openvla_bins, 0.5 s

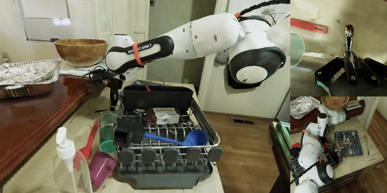R -161 55 823, -19 89 41, -22 -45 87, 10. Camera 454, 4 -89 -45

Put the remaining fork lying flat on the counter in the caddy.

154 90 147 129 127 127 1
